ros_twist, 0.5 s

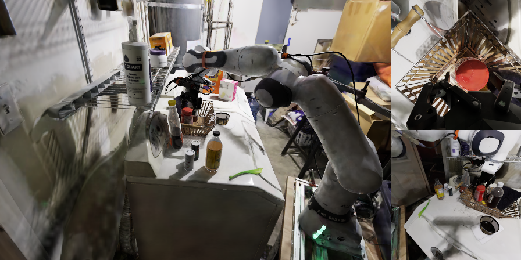R 703 -235 117, 7 25 -97, 93 -38 -3, 85. Camera 267 662 621, 33 -78 -53, -90 -42 6

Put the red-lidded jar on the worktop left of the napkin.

twist: {linear: {x: 0.000, y: -0.001, z: 0.000}, angular: {x: 0.00, y: 0.00, z: 0.00}}
gripper: {position: 0.081}
